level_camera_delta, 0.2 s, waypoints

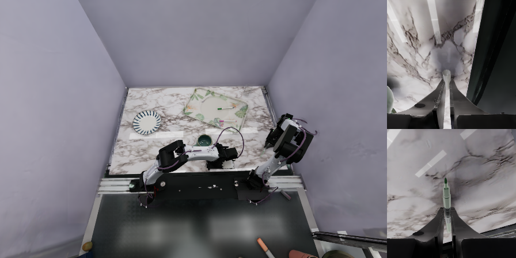R 487 936 402, 4 100 4, 80 -1 -59, 9. L 96 945 269, 2 100 2, 0 2 -100, 8. Camera 959, 0 87 49, 100 0 0

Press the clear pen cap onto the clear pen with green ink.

R475448496507500498491 L499447501507508482492
